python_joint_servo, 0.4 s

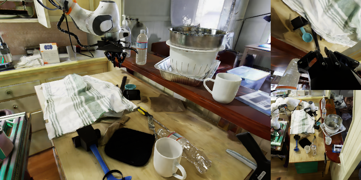R joints -3 16 27 -117 -3 146 -22, 590 274 159, 18 18 -97, -73 68 -1, 29. Camera 285 -588 467, 40 79 -46, 90 -43 4
arm.servo_j([-0.045, 0.276, 0.471, -2.048, -0.060, 2.555, -0.386])
arm.gripper.move(0.029)

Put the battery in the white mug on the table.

arm.servo_j([-0.028, 0.411, 0.465, -2.012, -0.129, 2.612, -0.436])
arm.gripper.move(0.030)
